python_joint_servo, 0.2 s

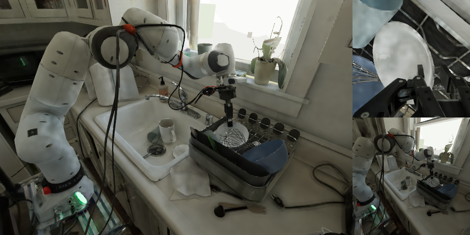R joints -13 34 -5 -82 -25 109 50, 627 -297 124, -22 -40 -89, 78 47 -41, 25. Camera 4 -594 575, 58 61 -54, 72 -69 0
arm.servo_j([-0.221, 0.591, -0.088, -1.438, -0.439, 1.900, 0.867])
arm.gripper.move(0.025)

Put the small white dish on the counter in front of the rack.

arm.servo_j([-0.230, 0.565, -0.086, -1.490, -0.437, 1.959, 0.872])
arm.gripper.move(0.000)
